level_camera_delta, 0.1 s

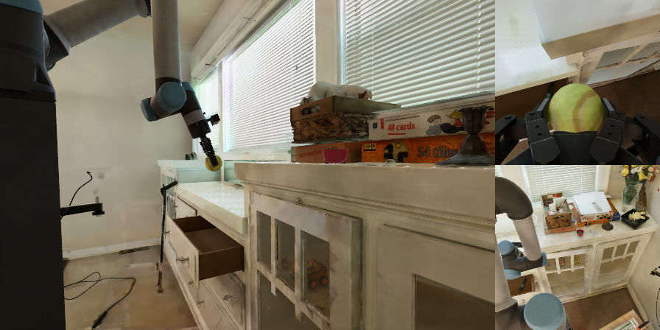R -126 16 899, 36 93 8, 21 0 -98, 59. Camera 21, 0 3 100, 100 2 0

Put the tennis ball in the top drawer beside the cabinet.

R471543559500500499460
